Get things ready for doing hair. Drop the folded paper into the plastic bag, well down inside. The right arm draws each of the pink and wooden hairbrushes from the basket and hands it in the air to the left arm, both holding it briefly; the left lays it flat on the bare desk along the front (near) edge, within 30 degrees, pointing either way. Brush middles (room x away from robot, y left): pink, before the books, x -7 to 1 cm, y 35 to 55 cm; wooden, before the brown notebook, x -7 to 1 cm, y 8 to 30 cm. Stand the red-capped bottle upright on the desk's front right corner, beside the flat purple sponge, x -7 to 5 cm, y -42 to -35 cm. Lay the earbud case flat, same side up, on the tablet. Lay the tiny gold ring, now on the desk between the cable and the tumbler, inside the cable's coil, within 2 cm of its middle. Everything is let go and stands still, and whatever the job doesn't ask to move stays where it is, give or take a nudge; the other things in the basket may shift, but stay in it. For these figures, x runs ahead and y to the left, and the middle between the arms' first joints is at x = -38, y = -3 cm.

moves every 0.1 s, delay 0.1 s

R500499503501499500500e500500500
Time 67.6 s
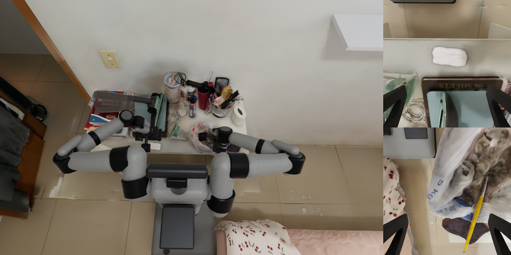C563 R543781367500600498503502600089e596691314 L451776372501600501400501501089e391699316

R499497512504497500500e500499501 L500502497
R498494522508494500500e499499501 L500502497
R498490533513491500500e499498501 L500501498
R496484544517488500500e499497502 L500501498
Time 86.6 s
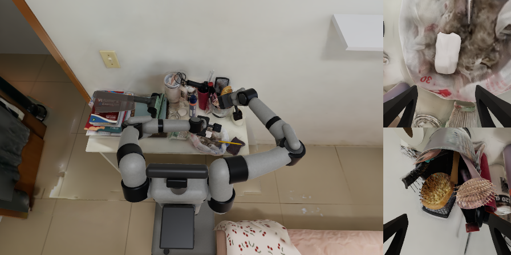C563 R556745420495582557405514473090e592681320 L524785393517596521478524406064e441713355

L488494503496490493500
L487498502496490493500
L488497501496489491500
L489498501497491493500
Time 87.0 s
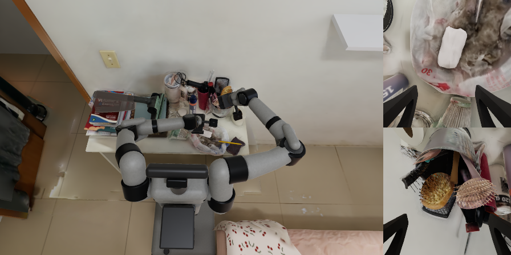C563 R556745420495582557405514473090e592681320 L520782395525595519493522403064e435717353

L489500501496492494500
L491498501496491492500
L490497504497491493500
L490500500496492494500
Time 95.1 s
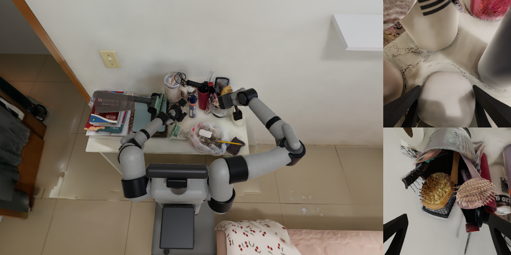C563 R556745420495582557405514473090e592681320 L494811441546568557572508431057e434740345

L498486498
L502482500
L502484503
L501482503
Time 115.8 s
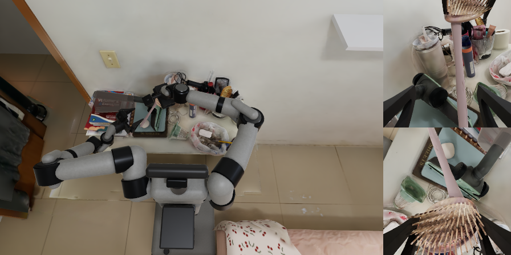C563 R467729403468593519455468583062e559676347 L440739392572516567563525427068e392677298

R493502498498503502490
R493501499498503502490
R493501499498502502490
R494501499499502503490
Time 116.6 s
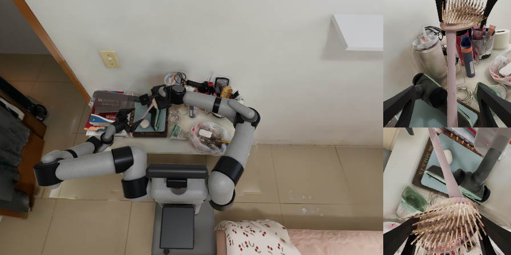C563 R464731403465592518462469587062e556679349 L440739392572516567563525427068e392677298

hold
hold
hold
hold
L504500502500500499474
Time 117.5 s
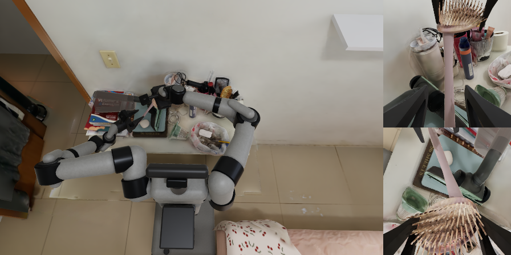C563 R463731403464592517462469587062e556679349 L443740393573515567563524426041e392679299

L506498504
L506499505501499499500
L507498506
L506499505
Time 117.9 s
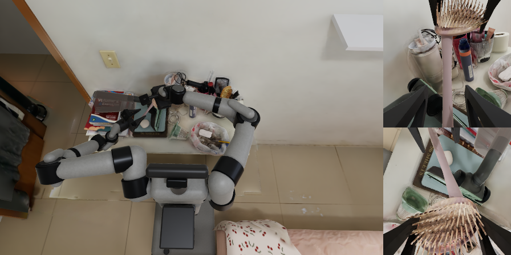C563 R463731403464592517462469587062e556679349 L445740395573514567563524426041e391680300

L506498504
L506498504
L505498504
L504498504
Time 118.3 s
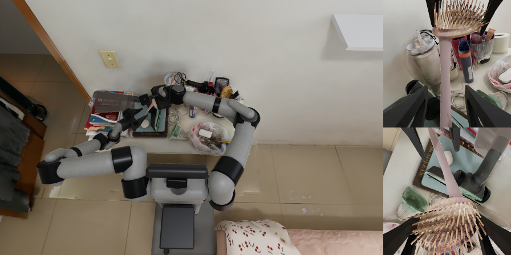C563 R463731403464592517462469587062e556679349 L447740396573514567563523426041e391682301

L504498504501499499500
L504498505
L504499505
L504499505
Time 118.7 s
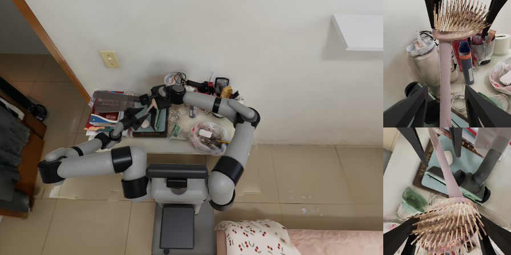C563 R463731403464592517462469587062e556679349 L449740397573514567563523426041e391683302

L503499504
L503499504
L503499505
L503499505
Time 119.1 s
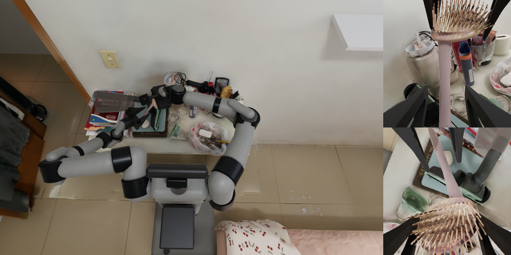C563 R463731403464592517462469587062e556679349 L450741398573514567563523426041e391684303

L501498503
L500498502
L499499502501499500460
L499499501501499500460
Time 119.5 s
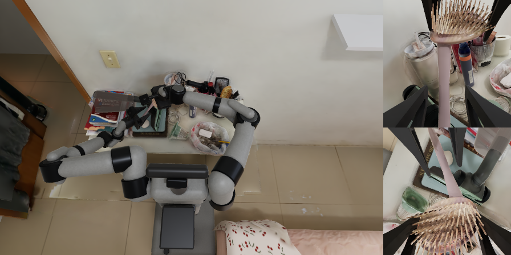C563 R463731403464592517462469587062e556679349 L451741399573513567563523426033e391685303

L500498501501499500475
L500499501500500500486
L500499500500500499486
L500499500500500499486
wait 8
R500500501500500500529
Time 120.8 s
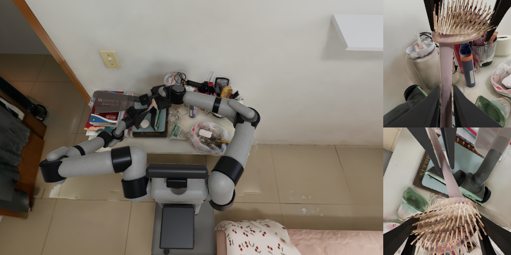C563 R463731402464592517462469587062e556679349 L451741399573513567564523427015e391685303

R500500500500500500529
R500500499500500500526
R500501499500500500507
hold
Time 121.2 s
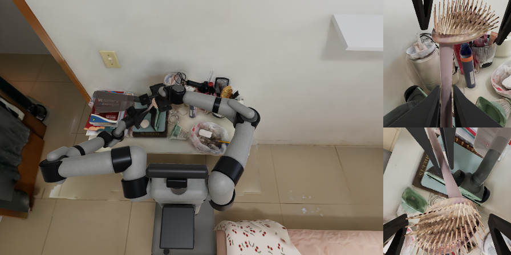C563 R463731403464592517462469587089e557678349 L451740399573512567564523427015e391685303

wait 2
R506487497
R511473495
R524474501503496498500
R534486508506492495500
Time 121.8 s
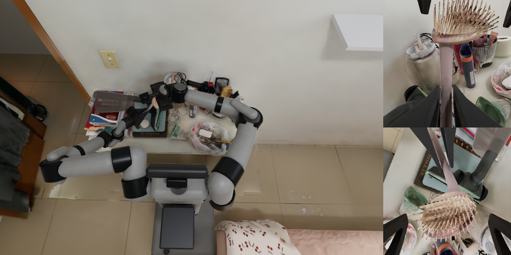C563 R466724402464591518461468586090e559676347 L451740399573512567564523427015e391685303

R533496508505492495500
R531505510506492495500
R530510511508489494500
R529513510506490494500
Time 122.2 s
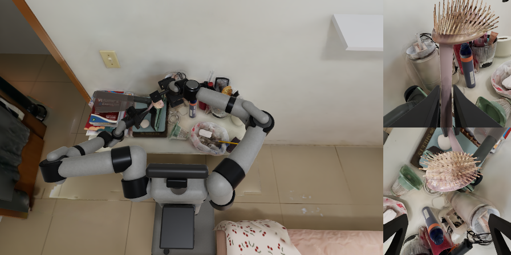C563 R478722406467592522449463578090e567673341 L451740399573512567564523427015e391685303

R531513511505490494500
R532514513506489494500
R532515514506492494500
R533515514506492494500
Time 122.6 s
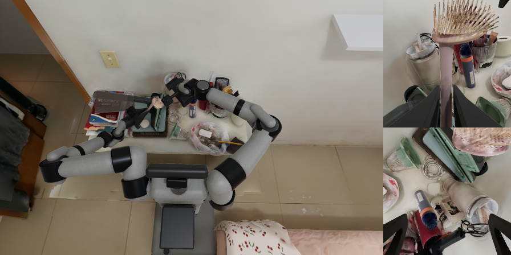C563 R489727410471592526434461565090e573674338 L451740399573512567564523427015e391685303

R532514513507489494500
R531513513506491495500
R532515513505492495500
R532515513507489494500
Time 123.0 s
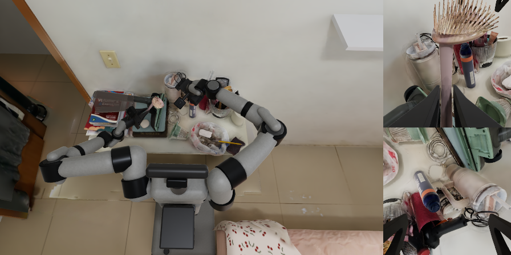C563 R500731414475591532423461551090e577676335 L451740399573512567564523427015e391685303

R531514512506491495500
R532514512505492495500
R532514513507489494500
R530513512506491495500
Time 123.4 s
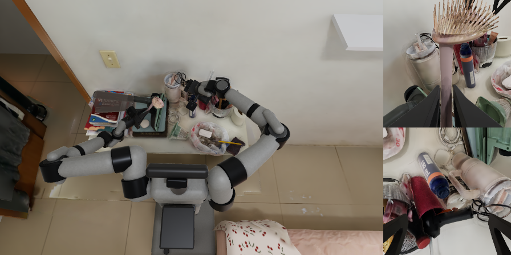C563 R512736419477590537414463534090e580678333 L451740399573512567564523427015e391685303

R531512512506491495500
R531512513507489494500
R531513512505491495500
R531514511505491495500
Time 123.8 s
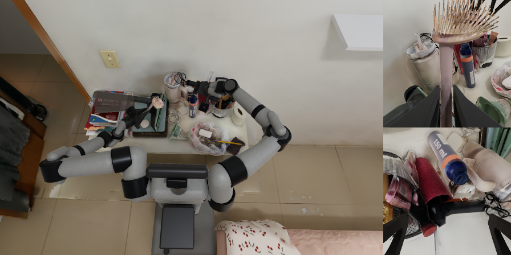C563 R523740424478588543407468518090e582680332 L451740399573512567564523427015e391685303

R531514512507490495500
R530513511506491495500
R531515510505491494500
R532514511506490494500
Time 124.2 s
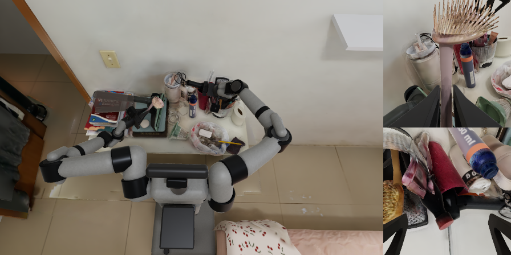C563 R535744430478584549403474501090e583683332 L451740399573512567564523427015e391685303

R530514510505491495500
R531516509504491495500
R530515509505490495500
R528514509505492495500
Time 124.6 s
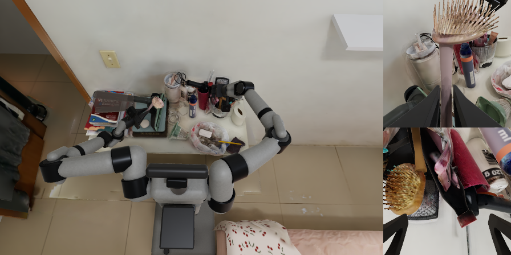C563 R545748434477582553403481487090e584686333 L451740399573512567564523427015e391685303

R516511503502495497500
R513508503501496498500
R514505506503496497500
R516507506503497497500
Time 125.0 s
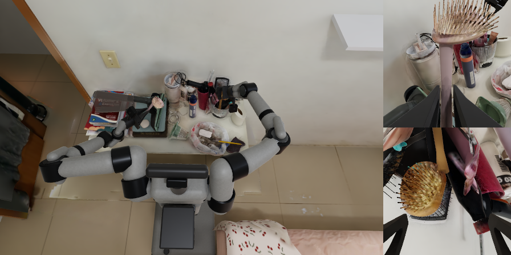C563 R554752437476580555404488475090e585689333 L451740399573512567564523427015e391685303

R510508504502496498500
R510506504501497499500
R507503504501498499500
R505503503502499499500
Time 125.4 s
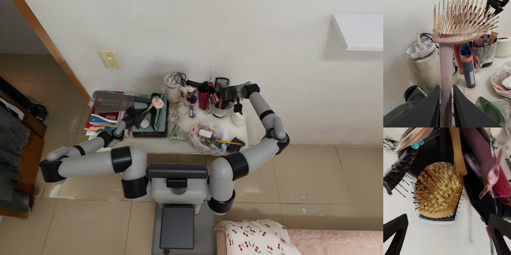C563 R559754438476579556405492470090e585691334 L451740399573512567564523427015e391685303

R504504502501499500500
R505505501500498500500
R507504502501499499500
R505503503501499499500
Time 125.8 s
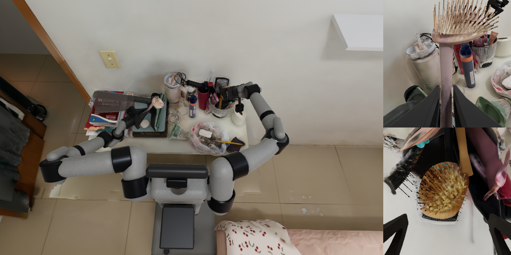C563 R560754439475578557405493468090e585691334 L451740399573512567564523427015e391685303

R502503501
R501502500
hold
hold
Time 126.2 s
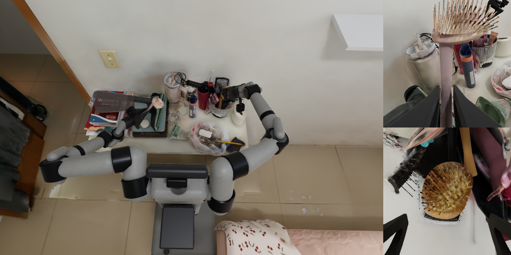C563 R561755440475578558406494467090e585692334 L451740399573512567564523427015e390685304

hold
L496505501500501502490e500501501
L485520501499503507490e498505502
L470539500497506514490e497510504
L455559495493509519490e496514505
L439576486489510523490e495518505
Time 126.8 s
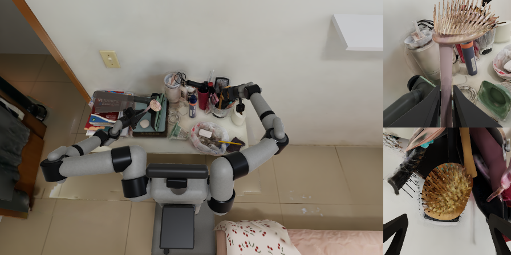C563 R561755439475578558406494467090e585692334 L443749400575523562556530423015e390688305

L427582478486510525490e495521505
L420581469482510525490e495522504
L418576460480509524490e495522502
L421564456480508521490e496521501
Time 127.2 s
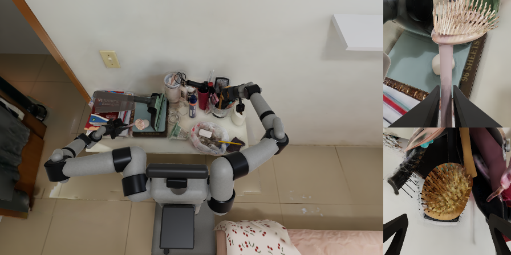C563 R561755439475578558406494467090e585692334 L412780392567560544532530410015e388695306

L431552453480506517490e497519499
L447537460484503513490e497514499
L470521475491502507490e498509499
L488510487496501503490e499504499
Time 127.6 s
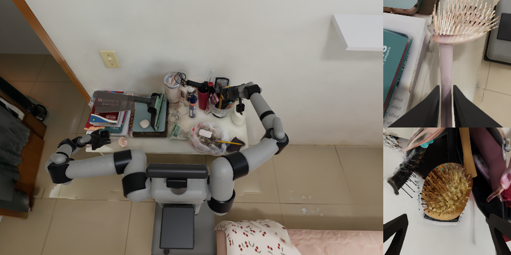C563 R561755439475578558406494467090e585692334 L386798378553581524521515403015e387702307

L496502496
L499500499
hold
hold
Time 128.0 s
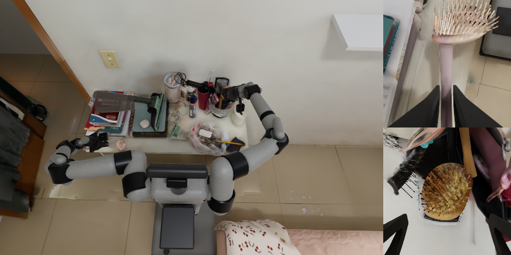C563 R561755439475578558406494467090e585692334 L384800375551583522521512403015e387703306

hold
L500505503
L500510506
L502514507
L501512501
L501511503
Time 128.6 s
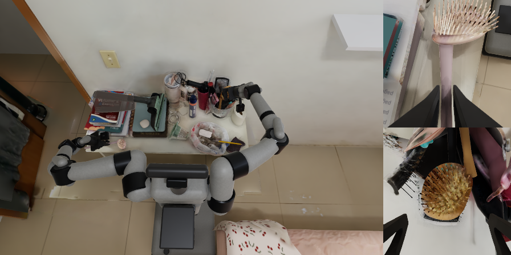C563 R561755439475578558406494467090e585692334 L385803378552583522520514403015e387708306

L498512505
L500513507
L502516503
L501515504
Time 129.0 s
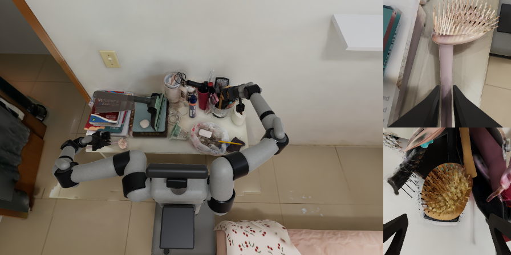C563 R561755439475578558406494467090e585692334 L384807380551583522519513403015e388714306

L500511503
L501509501
L500507499
L500506498
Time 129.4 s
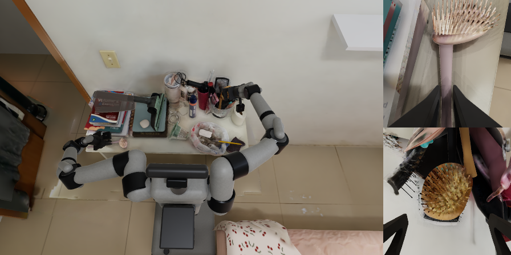C563 R561755439475578558406494467090e585692334 L384810382552583523520515403014e389719306

L500505497498500500521
L500505496498500500521
L501504496498500500517
L500503497
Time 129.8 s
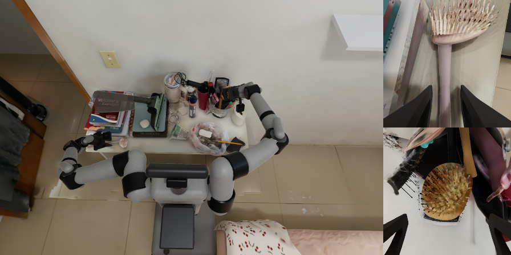C563 R561755439475578558406494467090e585692334 L384811382551583522520514403032e389720306

L500502498
hold
hold
L500494499
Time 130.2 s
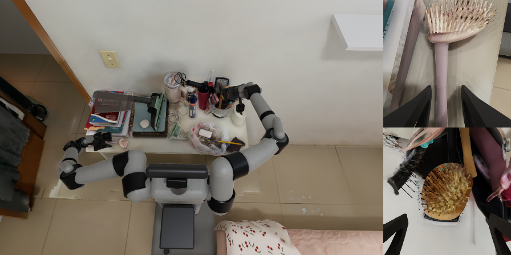C563 R561755439475578558406494467090e585692334 L384811382552583521520513403033e389720306

L501489498
L500483500
L499488503
L500490498
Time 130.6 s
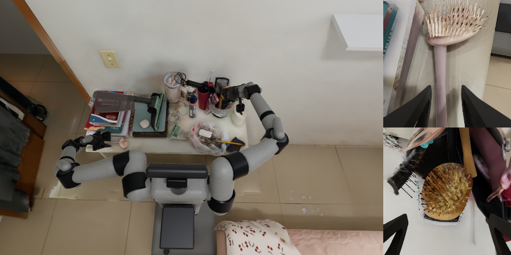C563 R561755439475578558406494467090e585692334 L384808380551584520519511402033e388715306

L503489495
L501486493
L501485494
L502486494
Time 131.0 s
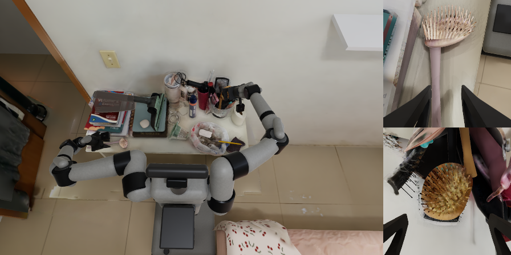C563 R561755439475578558406494467090e585692334 L384804378551584520519511402033e387708306

L503487495
L501490500
L501494503
L501496505
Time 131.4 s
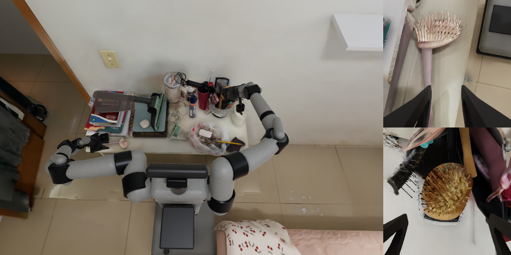C563 R561755439475578558406494467090e585692334 L385801374551584519519510402033e387703306

L502496505
L502496505
L502496505
L501497503
L500498502
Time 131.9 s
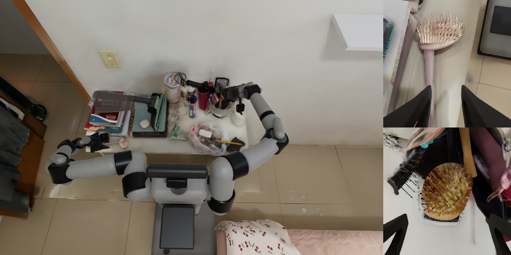C563 R561755439475578558406494467090e585692334 L385801375551584520519511403033e387702306

hold
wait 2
L510496505502500497500e500500500
L538487515507501490500e501498500
L575472525512502480500e501496500
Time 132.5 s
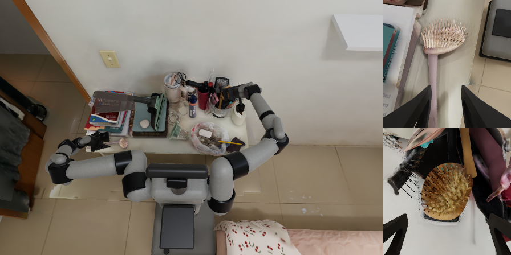C563 R561755439475578558406494467090e585692334 L389799377554581522520513403033e387702306

L602453531516502472500e502494501
L615433531518501466500e503493501
L614417525516500463500e503492502
L602408517514499464500e504492502
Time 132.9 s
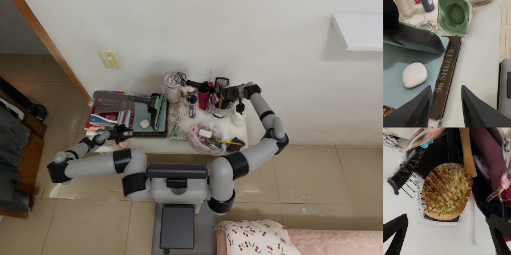C563 R561755439475578558406494467090e585692334 L430778387582546535527523407033e388699307

L584409510511499468500e504492502
L560425503507499474500e503493502
L534455500504499484500e502497502
L513482500502500494500e501499501
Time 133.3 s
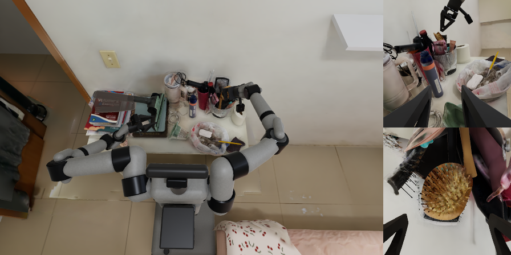C563 R561755439475578558406494467090e585692334 L462746389592503539538520410033e389696307

L502497501
hold
L501502499
L500502499
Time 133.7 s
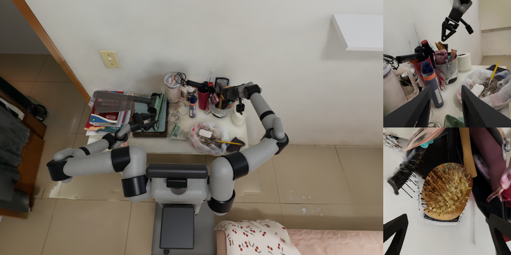C563 R561755439475578558406494467090e584692335 L464743389592500540539520410033e389696307

L500502499
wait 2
R498510506
R495520512
R491527514
R488526514
R490519513
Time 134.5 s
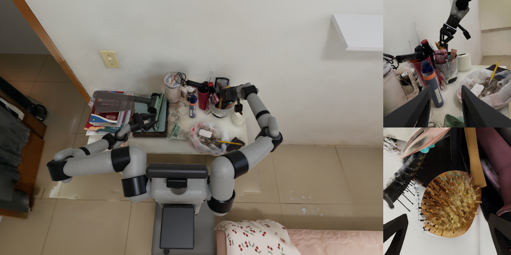C563 R560762444476578557405495468090e581697339 L463743389592500540539520410033e389696307

R491514512
R494510509
R495508506
R497504503
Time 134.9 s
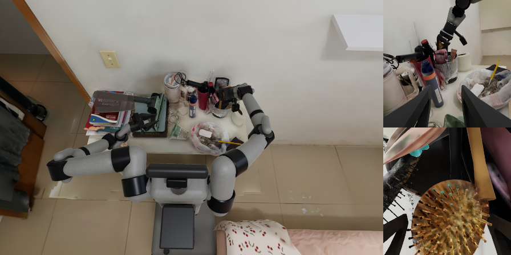C563 R558768448476578557406494468090e576701343 L463743389592500540539520410033e389696307

R499501501
R500499501501500500460
R500499501501500500460
R500499501501499500460
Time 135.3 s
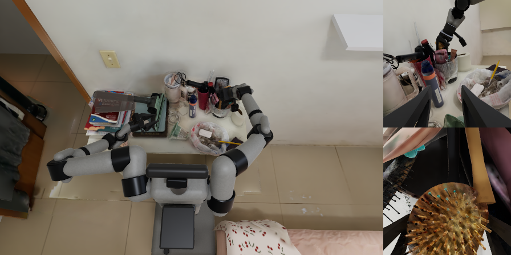C563 R557769449475578557406494467080e575702344 L463743389592500540539520410033e389696307

R501499501501499500460
R501499500500500500460
R501484500
R501469499
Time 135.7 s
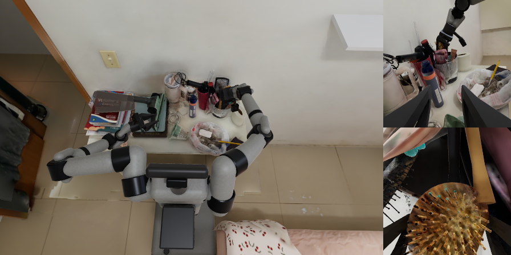C563 R557769449475578557406494467079e576701344 L463743389592500540539520410033e389696307

R501449499
R503436500
R503433499
R502434499
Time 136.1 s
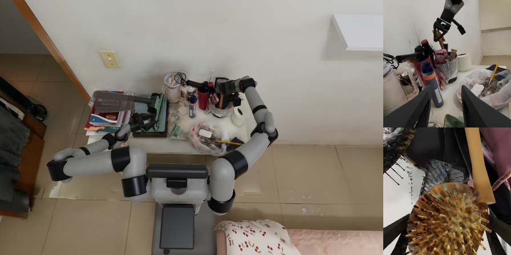C563 R557751448475578557406493467079e577693342 L463743389592500540539520410033e389696307

R500435497
R498435496500500500490
R491454486498506502490
R483472478496512504490e515487482
